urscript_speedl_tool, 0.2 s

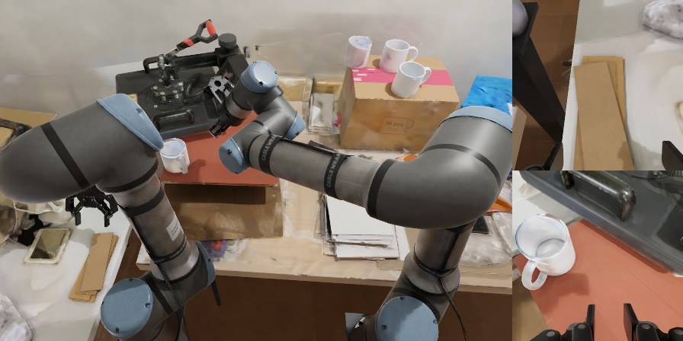R -116 706 726, -41 86 31, 60 -1 80, 29. L -507 893 503, -5 76 -65, -100 0 6, 87. Camera 968, 0 78 63, 100 0 0

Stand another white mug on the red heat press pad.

speedl(in_tool([-0.107, 0.213, -0.130, -0.18, 0.03, 0.30]), a=5) # right
rq_move(159) # right
speedl(in_tool([0.000, 0.000, 0.000, 0.00, 0.00, 0.00]), a=5) # left
rq_move(1) # left
